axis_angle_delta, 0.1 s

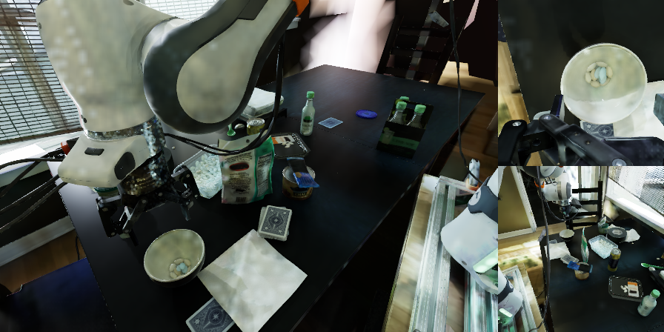R 486 356 128, -1 0 -100, -31 -95 0, 88. Camera 185 486 467, 50 -64 -58, -80 -59 -3

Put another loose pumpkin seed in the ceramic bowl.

position: -0.3 -0.2 0.6; rotation: -0.53 0.09 0.84 0.6; gripper: 8.7
